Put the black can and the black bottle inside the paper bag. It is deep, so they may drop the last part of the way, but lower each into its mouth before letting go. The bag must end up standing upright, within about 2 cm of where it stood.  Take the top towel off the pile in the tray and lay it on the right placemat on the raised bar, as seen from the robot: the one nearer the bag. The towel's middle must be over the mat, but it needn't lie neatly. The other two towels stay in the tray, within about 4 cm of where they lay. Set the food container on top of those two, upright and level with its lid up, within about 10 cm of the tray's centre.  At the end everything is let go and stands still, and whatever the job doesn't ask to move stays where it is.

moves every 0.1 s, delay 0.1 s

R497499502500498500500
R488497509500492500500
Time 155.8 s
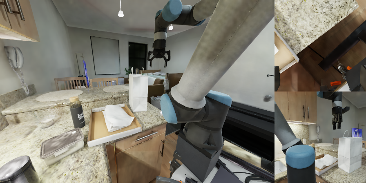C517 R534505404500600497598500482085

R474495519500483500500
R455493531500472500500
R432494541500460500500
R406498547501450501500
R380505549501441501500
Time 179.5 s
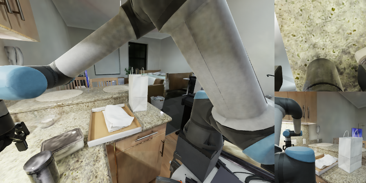C517 R400574299501600500473500596080

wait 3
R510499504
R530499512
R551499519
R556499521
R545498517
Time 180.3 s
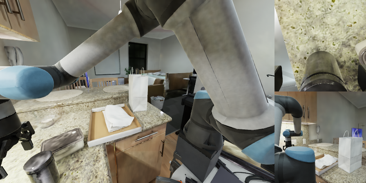C517 R408575302501600500473500596080

R530498512
R517498507
R508498504
R504498503
R502498502
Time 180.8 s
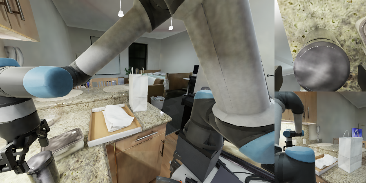C517 R415575304501600500473500596080

R500498502
hold
hold
hold
hold
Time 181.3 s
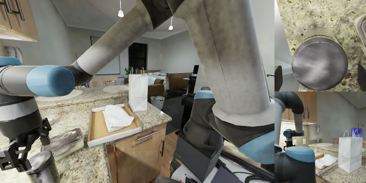C517 R415574305500600500473500596080

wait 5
R500512499
R501531499
R501540499
R501536499
R502526499
R502516499
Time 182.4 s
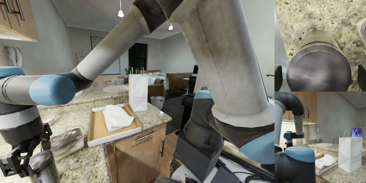C517 R415582305500600500473500596080

R502509499
R502505499
R503504499
R502503499
R502502499
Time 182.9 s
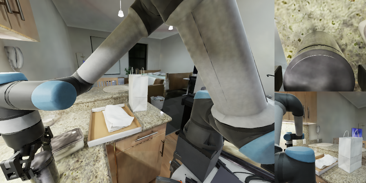C517 R415584305500600500473500596080

hold
hold
hold
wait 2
R500499500500500500460
R500498500500500500460
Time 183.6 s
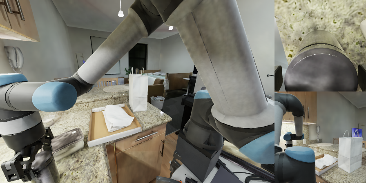C517 R415584304501600500473500596080

R500498500500500500460
R500498500
R499497500500500501460
R499497501500500501460
R499494501500500501460
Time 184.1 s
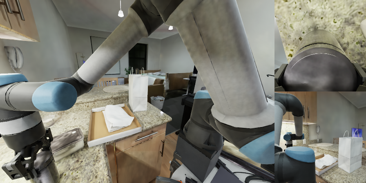C517 R415584304501600500473500596064

R499491500500500501460
R499486500
R499482500
R499478501
R499478501
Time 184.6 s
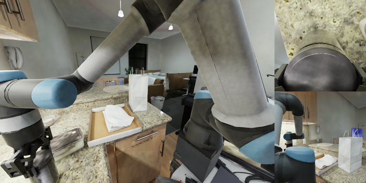C517 R416581304500600500473500596064

R498477501
R498476500
R498474500
R498477501
R498476501
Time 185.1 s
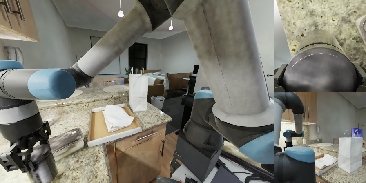C517 R416575304501600500473500596064

R498475501
R498474500
R498476500
R497482501
R497488501
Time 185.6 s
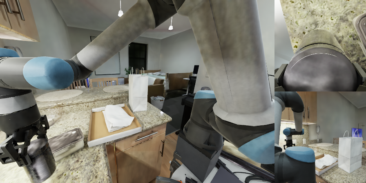C517 R416568304501600500473500596064

R497492501
R498495500
R498496500
R498497500
R498498500
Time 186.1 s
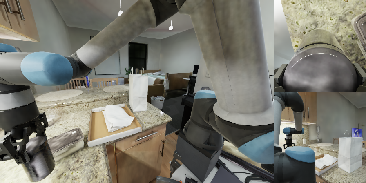C517 R415567304500600500473500596064

R499499500
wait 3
R499497507
R494488526
R488474555
R484456591
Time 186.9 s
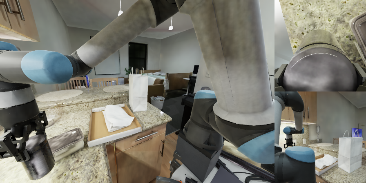C517 R414565307500600500473500596064

R484437629
R489446611
R497433637500500501490
R501449603
R513433633501500502490
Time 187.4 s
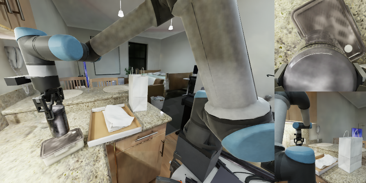C517 R411548342500600500473500596064

R513448603
R530429636
R527445606
R548425637501501501490
R541442606
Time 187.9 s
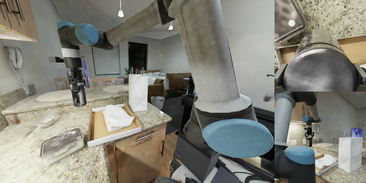C517 R417529377498600501473499596064

R566423632
R555441600
R582423621502500500490
R566441591
R594425606
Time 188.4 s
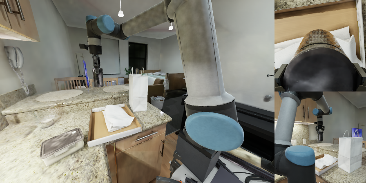C517 R435509412497600502473497596064

R575442579
R601428588502500500490
R579446565
R601434569
R578451550
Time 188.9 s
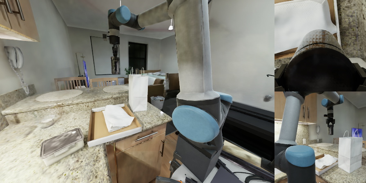C517 R461489437497600504473496596064

R596442551502500499490
R606438547
R586450535
R588451530
R578457522501501499490
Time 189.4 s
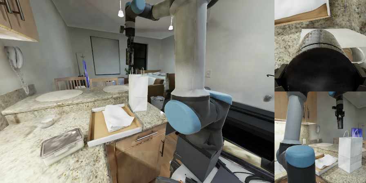C517 R489472450498600505473494596064

R563466516
R545476510
R527486506
R515493503
R508497502
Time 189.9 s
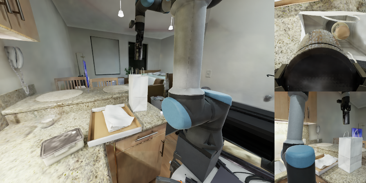C517 R503464454498600506474494596064

R504499501
R503500501
R502500501
hold
hold
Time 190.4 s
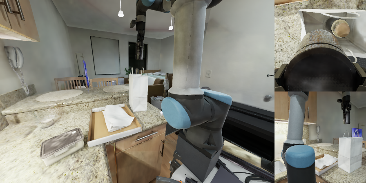C517 R504464454498600506474494596064

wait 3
R498509503
R496532511
R493565521498500500490
R491601528497500499490
R491633529496500499490
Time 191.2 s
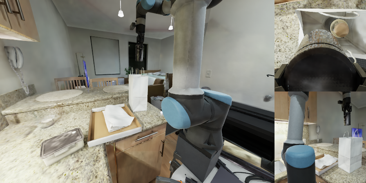C517 R504472457498600506474494596064

R493612522496500499490
R495624514496500499490
R498625505496500499490
R500622499496500499490
R502603495496500499490
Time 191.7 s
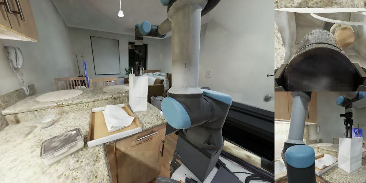C517 R502509463500600502474498596064

R502573494497500499490
R502546495
R501526496
R500515497
R500509498
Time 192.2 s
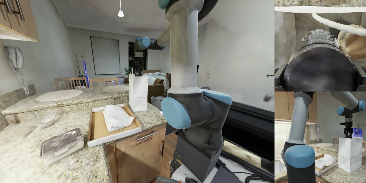C517 R502526462500600500474500596064

R500506499
R500503499
hold
hold
R500498500
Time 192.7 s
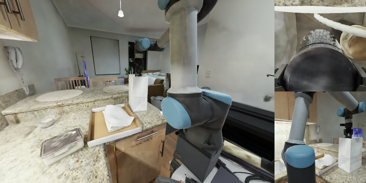C517 R503528462500600500474500596064

R500498500
R500498500
R499498500
R499498501
R499498501
R499498501
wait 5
R500500499500500500514
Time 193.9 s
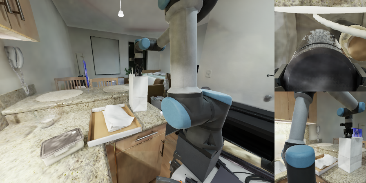C517 R502527462500600500474500596064

R500500500500500500513
R501500500500500500513
R501499500500500500513
R501499500500500500513
hold
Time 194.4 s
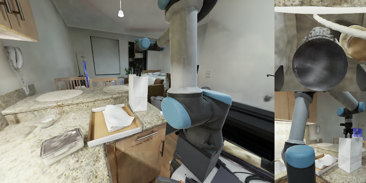C517 R502527462500600500474500596077

hold
hold
hold
hold
hold
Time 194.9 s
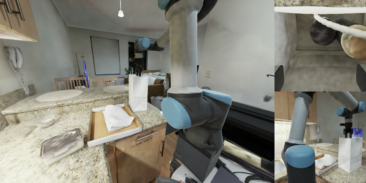C517 R502527462500600500474500596077

R501489493
R502464474
R505434449
R509409424
R507423433
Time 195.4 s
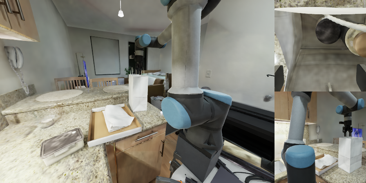C517 R503517454500600500474500597077

R510422427
R509438437
R507456453
R504472469
R501486483
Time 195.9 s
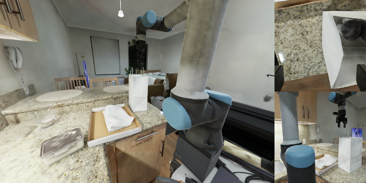C517 R506497436500600500474500597077

R500494492
R499498496
R499499498
R499500499
hold
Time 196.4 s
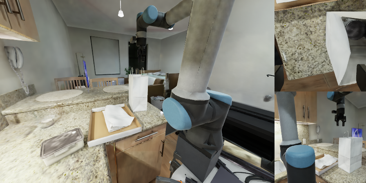C517 R506495434500600500474500596077

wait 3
R496504501499498499500
R487515504498491496500
R471532506495481490500
R452553507493469484500
R432576505490456478500
R412598499488445472500
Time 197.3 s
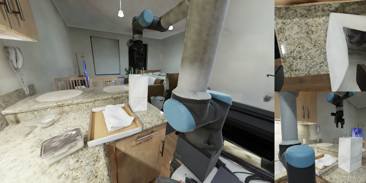C517 R498503435510599496457507590077

R427582497490454477500
R415596487488448473500
R406611474487442470500
R424591476489453476500
R414608462488446472500
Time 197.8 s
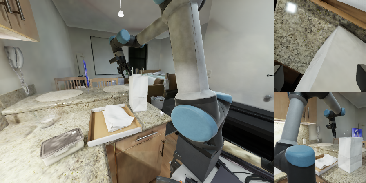C517 R472532432539592498422534553077

R438581469491460479500
R429597455490453475500
R426609442490448471500
R440590451492458476500
R441597442491455474500
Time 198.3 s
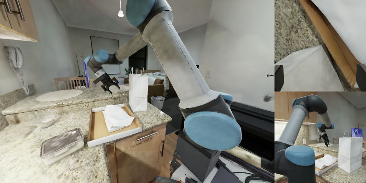C517 R450560420559579514419559507077

R447595439492457475500
R453590439492460476500
R464575449494468480500
R477552464496478486500
R487532478498487491500
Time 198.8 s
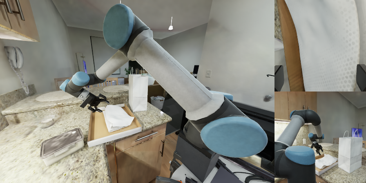C517 R436585403567567533439575473077

R494518488499493495500
R498510495499497497500
R500506498
R501505499
R501503500
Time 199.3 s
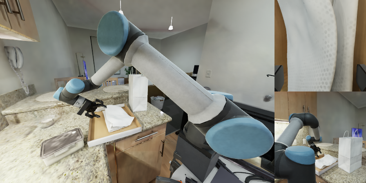C517 R434589400567564537444577469077

R501502500
hold
hold
hold
hold
R502504503500500501465
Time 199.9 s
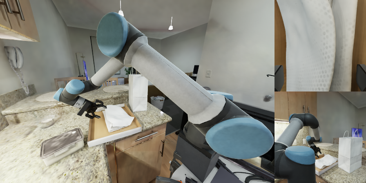C517 R435590400568564536444577469077

R504508506500501501465
R506512508500501500465
R507514509
R507515509500501500475
R507515508500501500490
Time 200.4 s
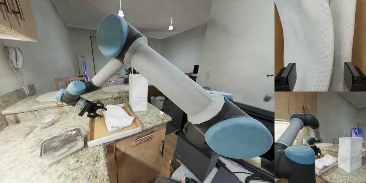C517 R435592402568564536444577469042

R507513507
R508511507
R509509507
R509507507
R509506506
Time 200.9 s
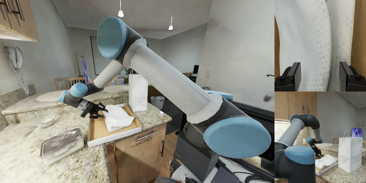C517 R437595404568564536443576470042

R509505506
R508504505
R508503505
R507502505
R506501505
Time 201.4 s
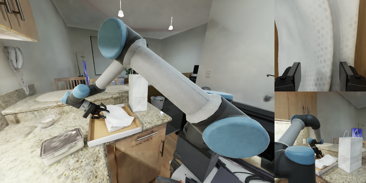C517 R439597405568564536444577469042

R506500505
R505499504
R505499504
R504499504
R504498504
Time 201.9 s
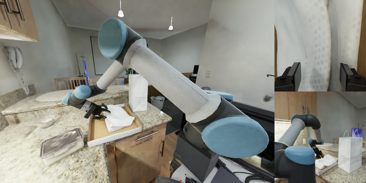C517 R441598406568564536444577469042

R504498504
R504498504501501500500
R504498504
R504498504
R504499503
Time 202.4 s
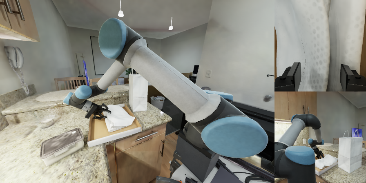C517 R442599407568564536444577470042

R504499503
R504499503
R503498503
R502498502
R502498502
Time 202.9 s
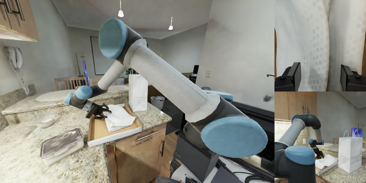C517 R442599407568564536444577470042

R501498502
R501498502
R501497501
R501498501
R500498501
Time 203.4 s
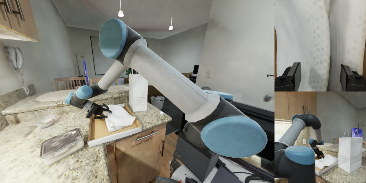C517 R443599407568564536444577470042

hold
hold
hold
hold
hold
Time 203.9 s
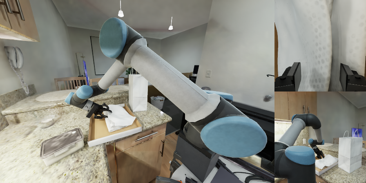C517 R443598408568564535443577470042

hold
R500500499500500500460
R500499499500500500460
R500499499500500500460
hold
R500499500500500500468
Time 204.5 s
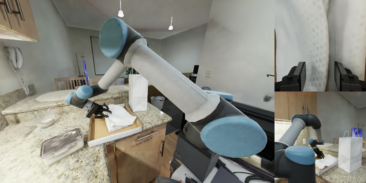C517 R443598407568564535443577471024

R500499500500500500476
R500496498500500500476
R501493497500500500476
R501492497
R502491496
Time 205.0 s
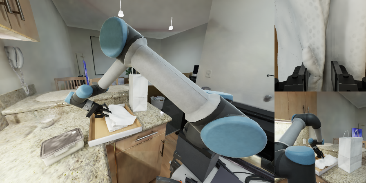C517 R443597407568564536443577471024

R502494497
R502496497
R501498498
R501500498
R501501498
